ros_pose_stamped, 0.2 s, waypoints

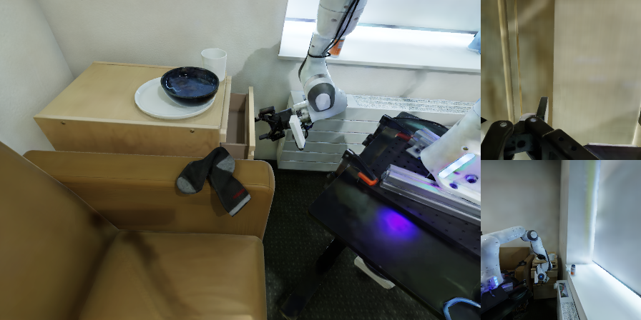R 564 48 -109, 63 62 -47, 34 32 88, 88. Camera 103 627 484, 46 -51 -72, -70 -72 6
pose: {position: {x: 0.5641, y: 0.0485, z: -0.1090}, orientation: {x: 0.337, y: 0.788, z: 0.477, w: 0.197}}
gripper: {position: 0.0884}

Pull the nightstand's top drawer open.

pose: {position: {x: 0.4950, y: -0.0119, z: -0.1378}, orientation: {x: 0.338, y: 0.811, z: 0.442, w: 0.182}}
